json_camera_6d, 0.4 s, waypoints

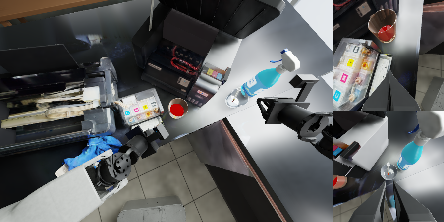R 324 -34 430, -9 -46 88, 100 -2 9, 18. L -53 78 493, 35 -29 89, 55 83 5, 0. Base. Camera 535, 8 -28 -96
{"right": {"position": [0.324, -0.034, 0.430], "rotation": [0.023, -0.886, -0.464, 0.995, -0.023, 0.094], "gripper": 0.018}, "left": {"position": [-0.053, 0.078, 0.493], "rotation": [0.753, -0.476, -0.454, 0.555, 0.830, 0.050], "gripper": 0.000}, "base": [0.000, 0.000, 0.000]}

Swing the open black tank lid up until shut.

{"right": {"position": [0.324, -0.034, 0.429], "rotation": [0.024, -0.886, -0.464, 0.995, -0.023, 0.094], "gripper": 0.019}, "left": {"position": [-0.050, 0.085, 0.485], "rotation": [0.753, -0.471, -0.460, 0.560, 0.826, 0.071], "gripper": 0.001}, "base": [0.000, 0.000, 0.000]}
